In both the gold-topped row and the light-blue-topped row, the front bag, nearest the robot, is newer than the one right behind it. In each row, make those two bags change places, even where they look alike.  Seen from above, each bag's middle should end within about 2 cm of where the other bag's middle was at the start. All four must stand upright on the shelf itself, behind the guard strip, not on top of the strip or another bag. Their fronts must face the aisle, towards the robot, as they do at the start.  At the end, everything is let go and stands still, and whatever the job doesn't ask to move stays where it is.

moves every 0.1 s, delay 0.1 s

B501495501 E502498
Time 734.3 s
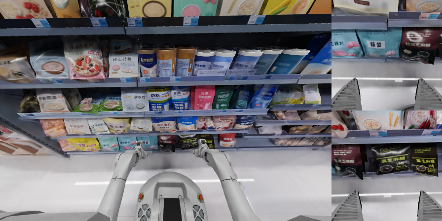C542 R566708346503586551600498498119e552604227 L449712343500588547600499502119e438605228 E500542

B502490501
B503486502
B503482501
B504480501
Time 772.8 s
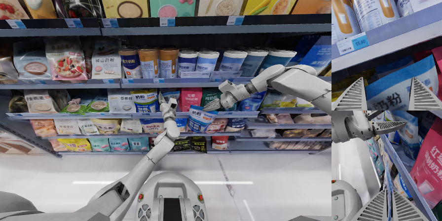C542 R563608371440576525535497594008e626559269 L500597405494491599594533508094e444604259 E500542

L500505503501517508500
L501503505500517508500
L501502506500517509500
L502500506501516510500
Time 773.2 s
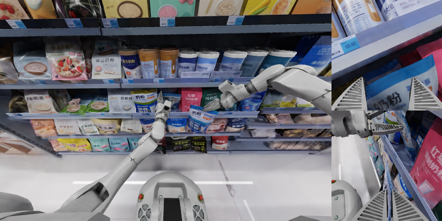C542 R563608371440576525535497594008e626559269 L501598405520489597589543486094e427601259 E500542

L501499506501515510500
L501497505501512513494
L501495505501509515494
L504494503499508515493
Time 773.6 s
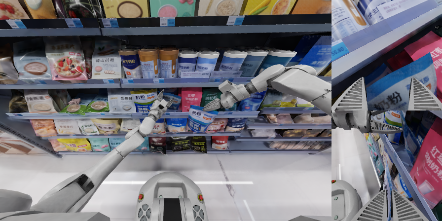C542 R563608371440576525535497594008e626559269 L504599406540494591577557470090e414594263 E500542

L504495503497509515500
L503496503496510515492
L502496504495511514494
L502497503494511513491
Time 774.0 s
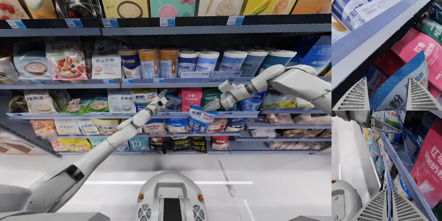C542 R563608371440576525535497594008e626559269 L507600406554508584558569456080e406586268 E500542

L502497503494511513494
L502497502494511513489
L503498502494511512493
L502499503494511512488
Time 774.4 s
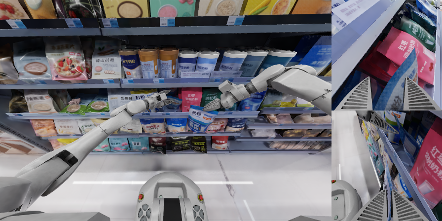C542 R563608371440576525535497594008e626559269 L510601404564527572535573441066e401576276 E500542

L502499502494511513492
L502496501494511512488
L501495502495509510493
L501494503497506507500
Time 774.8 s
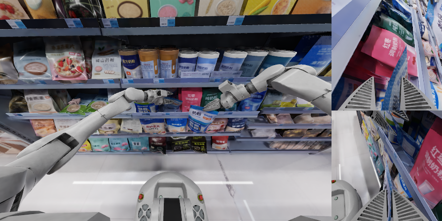C542 R563608371440576525535497594008e626559269 L511605403568546557512570430050e401567285 E500542

L502495502497506506491
L502497500496507507491
L502496501496506507495
L502493503498504504500
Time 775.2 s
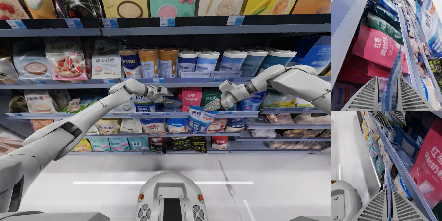C542 R563608371440576525535497594008e626559269 L512606402568557547498565424038e403561292 E500542

L501494503500502503484
L500497501500502502484
L500499500499502502493
L501499500
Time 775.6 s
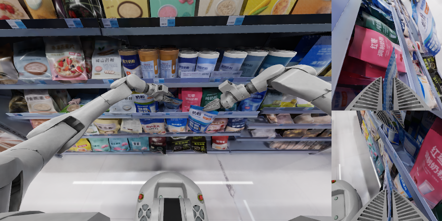C542 R563608371440576525535497594008e626559269 L512606401567561543492563423020e405558295 E500542

L501498499500501501500
L501499499500501502500
L500498500500501501480
L500497501500500500480
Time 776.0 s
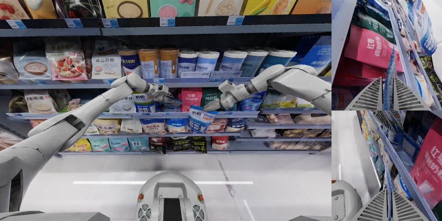C542 R563608371440576525535497594008e626559269 L512607400566563541489562423016e405557296 E500542

L500498500500500500489
L500498499500500500491
L500499499500500500491
L500499499500500500491
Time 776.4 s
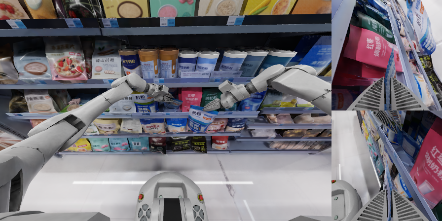C542 R563608371440576525535497594008e626559269 L512607400566563541489562423010e405557296 E500542

L500500498
L500500498
L500501498
hold
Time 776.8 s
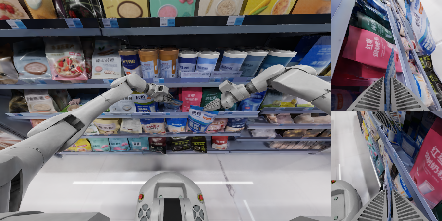C542 R563608371440576525535497594008e626559269 L512607399566563541488562423010e405557296 E500542

hold
hold
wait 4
L500490495
L500480489
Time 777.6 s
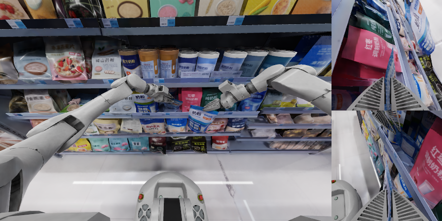C542 R563608371440576525535497594008e626559269 L512607399566563541488562422010e404557295 E500542

L502472480
L502471475
L502473470499500499491
L501474469498500500491
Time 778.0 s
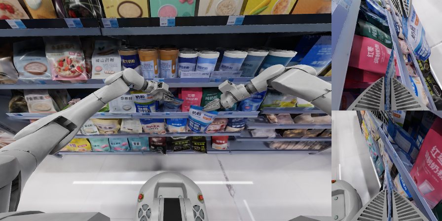C542 R563608371440576525535497594008e626559269 L512598390566563541489561422010e400555292 E500542

L501477471493500500491
L501479473489500500491
L501477477487500500491
L503476478486500500491e501469514
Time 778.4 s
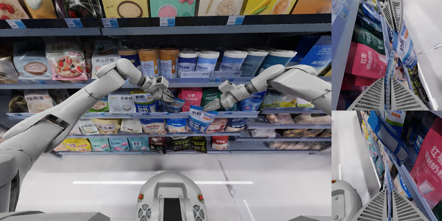C542 R563608371440576525535497594008e626559269 L512592378565569532489550414010e398552292 E500542

L503482490492500499491e499475509
L497487504
L498494506
L501496502
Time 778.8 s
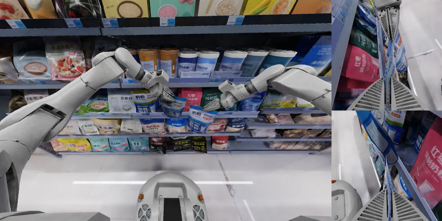C542 R563608371440576525535497594008e626559269 L512587373565572524489541409010e398545294 E500542

L501495502
L501495502
L501496502
L501498501
hold
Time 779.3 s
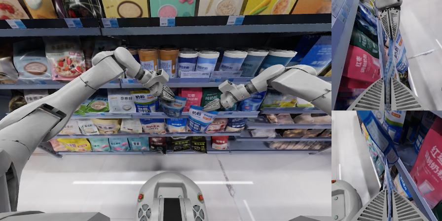C542 R563608371440576525535497594008e626559269 L512587373566571525489541409010e398545294 E500542

hold
L496501501499499500491e498501498
L482507504496495498491e492505489
L461518506492489495491e484511477
L441531506488483494491e478514465
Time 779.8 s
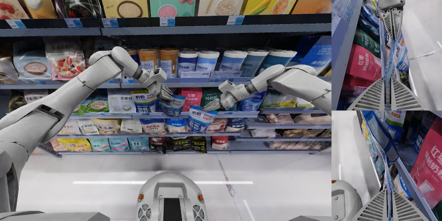C542 R563608371440576525535497594008e626559269 L508586375567570526494540408010e396546291 E500542

L426540502485480495491e476512457
L417545496484479496491e476506453
L414545491485479498491e477500451
L417543485486480500491e481493454
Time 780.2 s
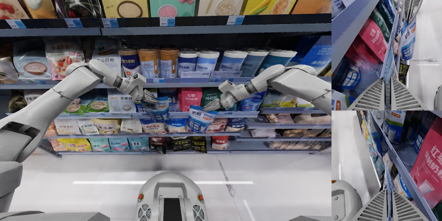C542 R563608371440576525535497594008e626559269 L480595377565568533522524405010e387548275 E500542

L425537481487483501491e485488459
L438531479489486502491e489485467
L454523482491490502491e493486476
L473518486494494502491e496491486
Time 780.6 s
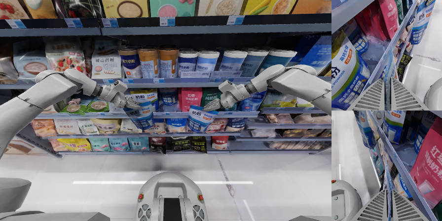C542 R563608371440576525535497594008e626559269 L453604373557573537543512410010e381544261 E500542

L488510492497497501491e498496494
L497507495
L501505495
L501503497
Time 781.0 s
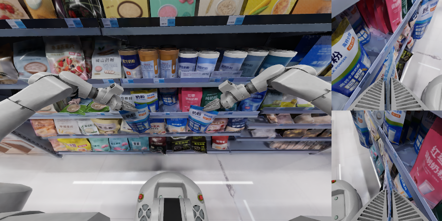C542 R563608371440576525535497594008e626559269 L448607371555575537546510412010e380542258 E500542

L500503497
L500503497
L500502497
L501502498
hold
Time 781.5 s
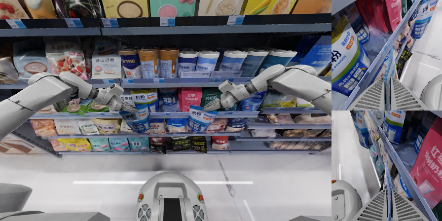C542 R563608371440576525535497594008e626560269 L448608370555575537546509412010e380542257 E500542

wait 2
R493502499501498499493e498503501
R473506496504493497493e493512504
R447508494509488495493e485525507
R424502492515484496493e477535508
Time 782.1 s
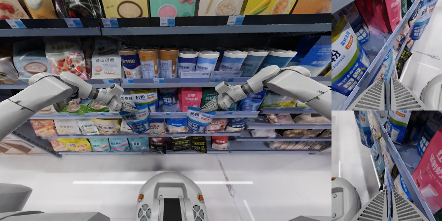C542 R557610370442577525529491595008e624563270 L448608370555575536546509412010e380542257 E500542

R411489492521483498493e471541506
R409472492524485500493e466543504
R416455493526489503493e464541502
R429444494525492505493e466536499
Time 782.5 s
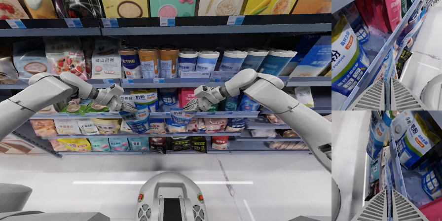C542 R525603368439571535508462592008e614577272 L448608370555575536546509412010e380542257 E500542

R449447495521496506493e471527498
R470462496513499505493e481517497
R488483499506500503493e492508498
R498494501
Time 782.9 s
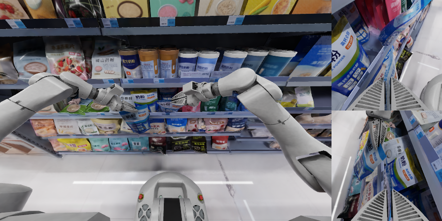C542 R507587366433557547506441581007e604587272 L448608370555575536546509412010e380542257 E500542

R501497502
R501497502
R501497502
R501497502
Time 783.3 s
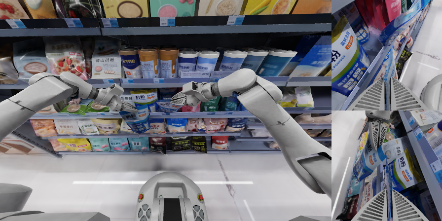C542 R507586366433557547507441580007e604587271 L448608370555575536546509412010e380542257 E500542

R500498501
R500498501
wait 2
R500500507
R500500513
R500501516e505489511
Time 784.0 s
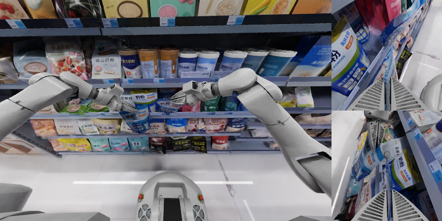C542 R507586368432556548507440580007e604587272 L448608370555575536546509412009e380542257 E500542

R501500516e508487511
R503501516
R501501516
R499501509
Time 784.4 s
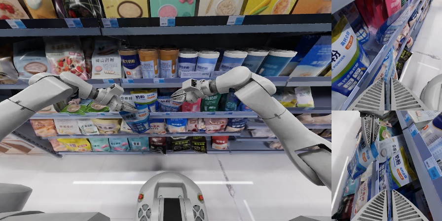C542 R508586375433556548507440580007e605584275 L448608370555575536546509412009e380542257 E500542

R499500509e503492508
R499502512e503491509
R501502515
R501501515
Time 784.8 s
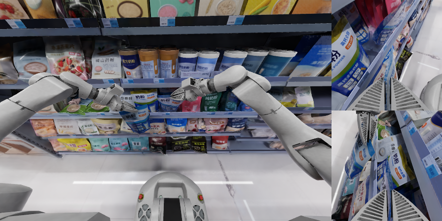C542 R507586379433556548507440580007e605582278 L448608370555575536546509412009e380542257 E500542

R499501514
R499501514
R500504514
R500507513e500494507
